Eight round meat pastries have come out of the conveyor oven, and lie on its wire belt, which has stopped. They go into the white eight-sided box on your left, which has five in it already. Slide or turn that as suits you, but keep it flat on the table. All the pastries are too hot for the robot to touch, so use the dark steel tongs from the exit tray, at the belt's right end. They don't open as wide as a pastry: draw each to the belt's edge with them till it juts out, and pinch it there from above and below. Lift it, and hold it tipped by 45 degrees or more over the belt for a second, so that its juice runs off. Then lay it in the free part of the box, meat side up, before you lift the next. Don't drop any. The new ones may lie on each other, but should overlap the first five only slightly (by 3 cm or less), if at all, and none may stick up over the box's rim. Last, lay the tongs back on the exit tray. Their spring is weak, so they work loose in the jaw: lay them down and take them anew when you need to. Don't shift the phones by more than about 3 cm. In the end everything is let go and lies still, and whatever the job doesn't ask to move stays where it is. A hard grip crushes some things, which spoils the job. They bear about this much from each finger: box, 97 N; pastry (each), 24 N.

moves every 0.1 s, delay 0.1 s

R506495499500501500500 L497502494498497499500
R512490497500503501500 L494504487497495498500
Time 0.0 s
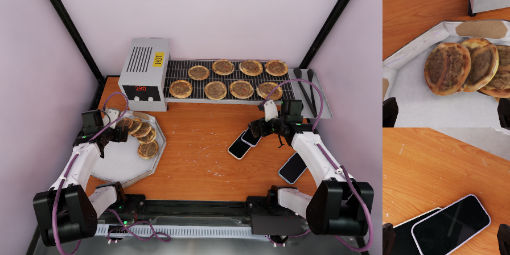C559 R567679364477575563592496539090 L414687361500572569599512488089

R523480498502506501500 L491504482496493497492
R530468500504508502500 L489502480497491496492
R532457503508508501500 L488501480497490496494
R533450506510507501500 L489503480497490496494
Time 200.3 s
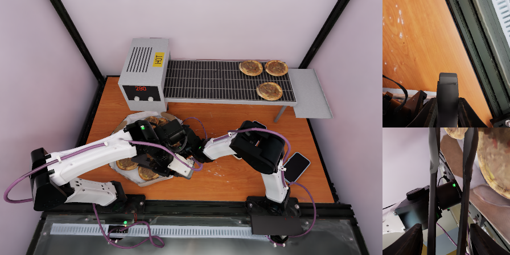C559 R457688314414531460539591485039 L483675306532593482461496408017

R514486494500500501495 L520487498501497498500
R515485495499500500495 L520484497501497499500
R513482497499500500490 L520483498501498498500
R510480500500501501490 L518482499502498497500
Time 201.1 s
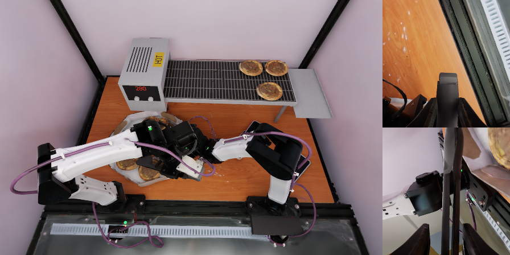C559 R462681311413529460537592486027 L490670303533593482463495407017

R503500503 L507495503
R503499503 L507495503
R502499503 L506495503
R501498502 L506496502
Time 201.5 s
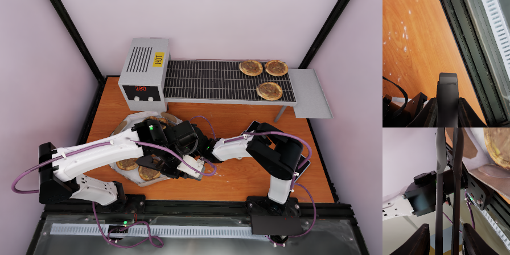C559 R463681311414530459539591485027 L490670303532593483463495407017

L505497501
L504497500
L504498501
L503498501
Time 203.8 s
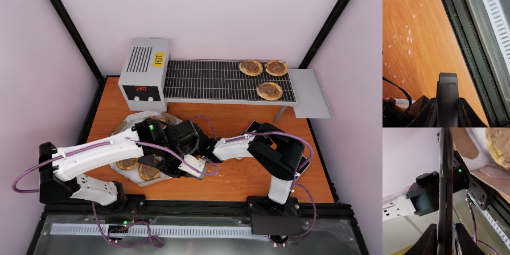C559 R463680311413530460538591485014 L492669304534593484463497407017

L492493499499500502507
R501500499 L486479498500499501526
R502500499498500498490 L477468496501497502517
R502501498498500497490 L471472494500497504513
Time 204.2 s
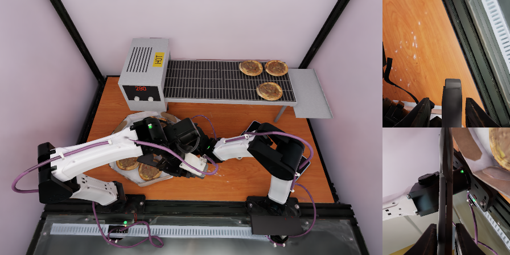C559 R463680312413529461537592486014 L494665304538591485463501407037

R504498499498500497490 L464471490501496505507
R506494501497500497490 L461473488502495507506
R506492501497499497490 L463477489502495508500
R514484511496500497490 L462486491503494509500
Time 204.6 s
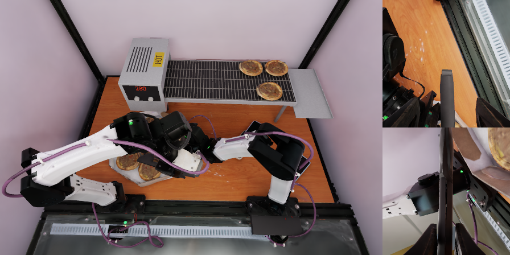C559 R463680312413529461537592486014 L491653302545589488463506407049

R521478519496501497490 L461498494504493511500
R521476520496501498490 L464507496503493513500
R522471522497500499490 L465512498504493514500
R521469520497499500490 L466516500504493514500
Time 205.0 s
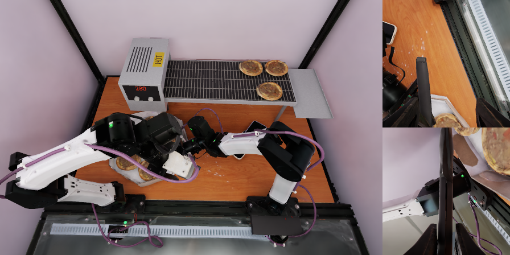C559 R468676319411530465538590482014 L487647299546589492465509407049

R523469521496499500490 L466518500504493514500
R526467523496500500490 L465520500504493514500
R528466521496500501490 L464523501504493515500
R528466519496500501490 L464524502504493516500
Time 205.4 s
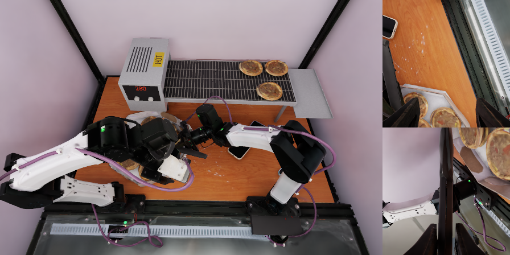C559 R475669329410530469537590479014 L483647297545589496467512407049

R529466518496501501490 L464524503505493516500
R529465517495501501490 L464523503505493515500
R529465517495501501490 L464523503505493515500
R530465517495502502490 L465522504505493515500
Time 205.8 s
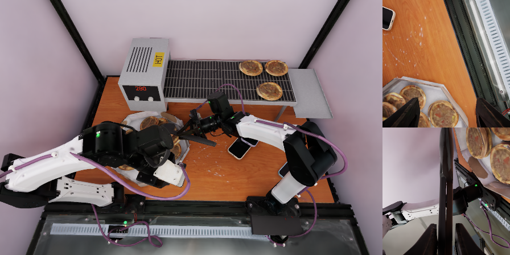C559 R483661338407528475534591476014 L479649296542591499468514406049

R531466516495502502490 L465522505505493515500
R531468514495503502490 L466523505506493515500
R532468514495503501490 L465523506506493515500
R532468514495504501490 L465522506506493514500
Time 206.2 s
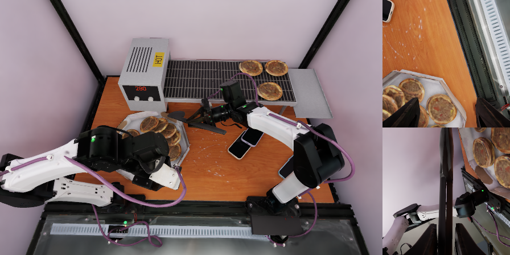C559 R492653347405527483531591472014 L476651296540592503470516406049

R532468514495504501490 L465521508506493514500
R534470514494505501490 L465522508507493514500
R535472513493506501490 L466522508507493514500
R534473512493506502490 L466522508507493514500
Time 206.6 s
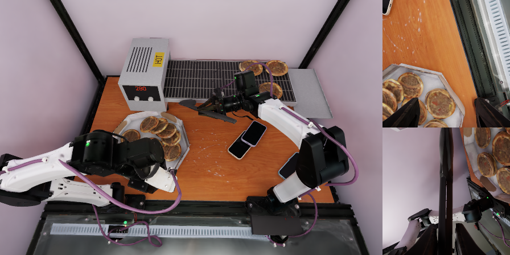C559 R502646357404527493528590468014 L472653295538592506471518406049

R536474511492506502490 L466521510507493514500
R536474510492507502490 L466520511508493514500
R536475510492507501490 L467520511508494514500
R536479510491508501490 L467520511508494513500
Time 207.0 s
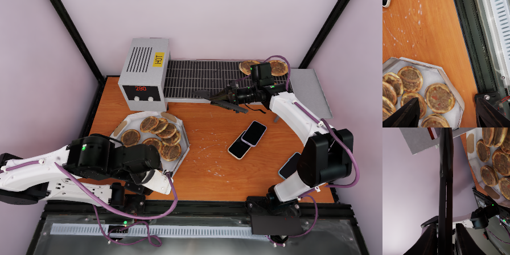C559 R514641365404528504524589462014 L469654295537592510473521406049

R536480509490508501490 L467521511508494513500
R536483510489508502490 L467520512508494513500
R537487511487508502490 L468519512508494513500
R538491512486508502490 L470519512508493513500
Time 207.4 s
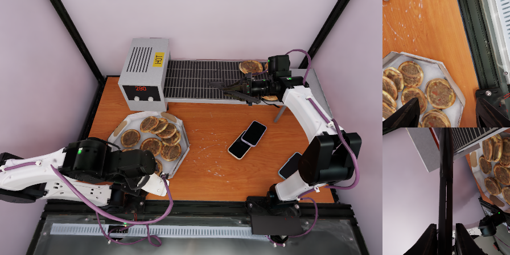C559 R526636372406529516519588456014 L466656295536592514474524406049

R537495512485508502490 L470519512508494513500
R537498511484509503490 L471518512508494513500
R537497509485509503490 L472517513508494513500
R536497509485509503490 L473516512508495512500
